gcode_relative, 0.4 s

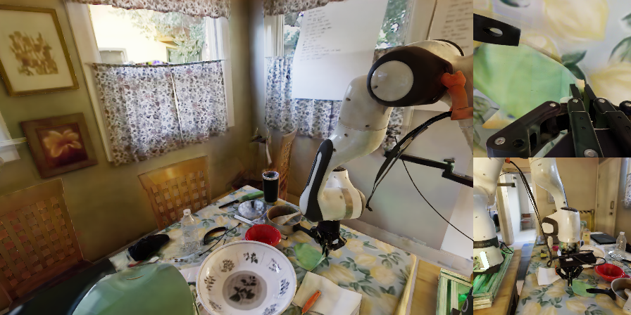R 399 -165 52, 0 0 -100, -100 2 0, 9. Camera 173 555 721, 62 -69 -36, -76 -65 -6

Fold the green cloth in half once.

G91 G1 X35.9 Y-3.4 Z32.2 A-0.6 B0.1 C-1.6 S0.0
